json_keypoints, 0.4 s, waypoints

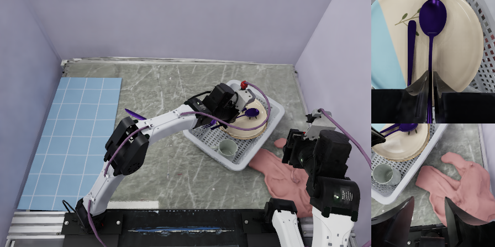R 157 -323 280, 82 -9 -57, -11 -99 -1, 46. L 356 -191 129, 37 -70 -61, -89 -46 -1, 6. Camera -171 7 961, 52 -2 -86, -1 -100 2
{"right": {"points": [59.1, -312.8, 348.3, 160.9, -290.4, 280.3, 153.5, -356.3, 279.9]}, "left": {"points": [310.9, -106.6, 202.4, 344.0, -196.8, 129.3, 367.2, -184.7, 129.6]}}

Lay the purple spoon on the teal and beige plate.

{"right": {"points": [59.1, -312.8, 348.3, 160.9, -290.5, 280.2, 153.5, -356.3, 279.8]}, "left": {"points": [307.7, -114.3, 188.6, 339.5, -206.1, 117.5, 357.7, -197.7, 117.6]}}
